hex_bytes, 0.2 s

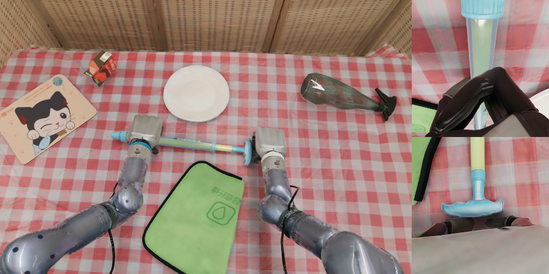R 167 855 283, -34 94 -1, 12 5 99, 13, tips -4 97 107, -20 111 139, -26 79 95, -37 81 73, -56 79 71. L -118 847 310, 34 94 -3, 9 0 100, 22, tips 13 94 113, 31 117 137, 29 79 81, 42 79 67, 57 78 57. Camera 861, 2 93 36, 100 -3 0

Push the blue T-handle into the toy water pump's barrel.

7F48007FE800800800E398008008008008008008008008008008008008008008008078107EC7F18077F5FFF800800800800800800800800800800800800800800800
